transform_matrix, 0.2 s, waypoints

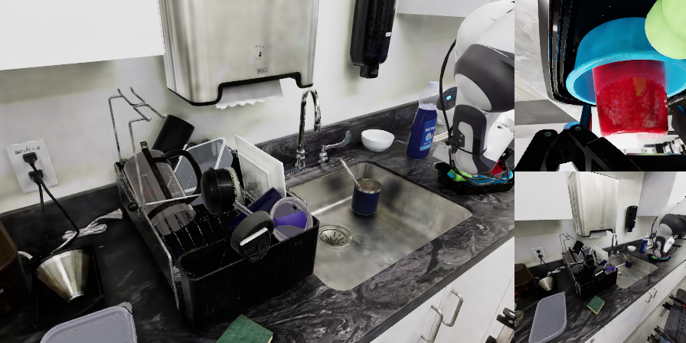R 401 -616 224, -23 -71 -66, 95 -32 2, 77. Camera 184 516 690, 66 -58 -48, -67 -75 -1
matrix: 0.225 0.946 -0.234 0.401 0.620 -0.324 -0.714 -0.616 -0.751 0.016 -0.660 0.224; gripper: 0.077

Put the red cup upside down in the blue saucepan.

matrix: 0.225 0.945 -0.236 0.406 0.620 -0.326 -0.714 -0.597 -0.752 0.014 -0.659 0.269
